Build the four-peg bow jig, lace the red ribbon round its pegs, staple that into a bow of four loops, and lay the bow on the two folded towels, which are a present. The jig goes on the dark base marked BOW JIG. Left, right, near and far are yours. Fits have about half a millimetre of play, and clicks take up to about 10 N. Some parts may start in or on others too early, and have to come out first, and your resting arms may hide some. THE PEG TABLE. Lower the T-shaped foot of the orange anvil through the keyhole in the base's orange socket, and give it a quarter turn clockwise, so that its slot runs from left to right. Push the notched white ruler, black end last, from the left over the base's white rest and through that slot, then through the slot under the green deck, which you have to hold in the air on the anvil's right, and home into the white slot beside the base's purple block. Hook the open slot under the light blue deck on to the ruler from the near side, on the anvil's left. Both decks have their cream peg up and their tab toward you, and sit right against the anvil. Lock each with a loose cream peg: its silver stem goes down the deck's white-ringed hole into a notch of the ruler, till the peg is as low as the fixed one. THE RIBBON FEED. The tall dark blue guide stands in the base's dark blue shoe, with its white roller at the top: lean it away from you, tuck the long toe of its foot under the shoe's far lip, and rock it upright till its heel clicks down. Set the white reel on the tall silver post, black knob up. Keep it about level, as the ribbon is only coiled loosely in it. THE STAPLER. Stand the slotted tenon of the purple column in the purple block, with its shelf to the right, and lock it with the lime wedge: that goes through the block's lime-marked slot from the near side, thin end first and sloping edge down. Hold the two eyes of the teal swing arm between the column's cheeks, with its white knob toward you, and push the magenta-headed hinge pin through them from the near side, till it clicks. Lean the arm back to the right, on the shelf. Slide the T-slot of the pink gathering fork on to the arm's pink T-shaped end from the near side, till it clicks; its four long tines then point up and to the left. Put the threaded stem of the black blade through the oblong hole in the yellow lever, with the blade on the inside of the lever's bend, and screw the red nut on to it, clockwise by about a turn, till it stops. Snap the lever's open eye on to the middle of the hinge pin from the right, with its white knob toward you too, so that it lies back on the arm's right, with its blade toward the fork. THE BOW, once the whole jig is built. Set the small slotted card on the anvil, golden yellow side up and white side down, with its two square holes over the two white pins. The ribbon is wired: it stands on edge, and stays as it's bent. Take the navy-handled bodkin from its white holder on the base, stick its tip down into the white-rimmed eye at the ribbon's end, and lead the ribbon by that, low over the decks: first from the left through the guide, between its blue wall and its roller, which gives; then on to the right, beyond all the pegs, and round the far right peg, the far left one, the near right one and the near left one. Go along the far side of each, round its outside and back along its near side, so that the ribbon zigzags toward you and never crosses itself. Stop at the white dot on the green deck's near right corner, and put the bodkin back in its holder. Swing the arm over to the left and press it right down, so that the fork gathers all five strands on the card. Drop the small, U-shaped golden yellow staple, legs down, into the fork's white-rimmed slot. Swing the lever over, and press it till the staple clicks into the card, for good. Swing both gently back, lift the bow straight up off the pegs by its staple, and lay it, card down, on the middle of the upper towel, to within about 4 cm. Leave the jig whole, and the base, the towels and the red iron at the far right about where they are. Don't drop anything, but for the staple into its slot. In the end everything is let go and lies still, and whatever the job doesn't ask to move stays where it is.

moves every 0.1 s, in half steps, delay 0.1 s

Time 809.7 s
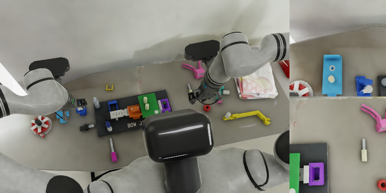C561 R547685351496598517597500523029e603597342 L445686345493594534598500520044e411589288

L501560517
L504544514499502498500
L502536510
L500532511
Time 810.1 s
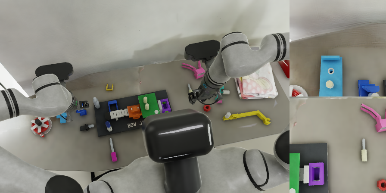C561 R547685351496598517597500523029e603597342 L444696349493594534598500520044e411597293

L500528509
L502516504
L501512502
L500512504
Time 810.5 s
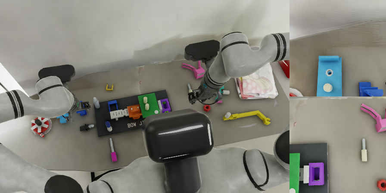C561 R547685351496598517597500523029e603597342 L444701350493594534598500520044e411601294

L500514504
L500514504
L499516503
L499514503
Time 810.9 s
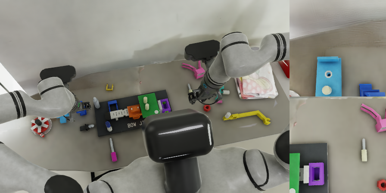C561 R547685351496598517597500523029e603597342 L444703351493594534598500520044e411602295

L499508503
hold
L500502500500500500460
L499502498499500498460
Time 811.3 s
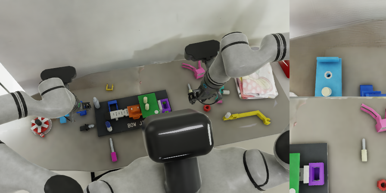C561 R547685351496598517597500523029e603597342 L444704352493594534598500520038e411604296

L499502498499500498468
L499500498500500500473
L499500498500500500473
L499502498500500500473
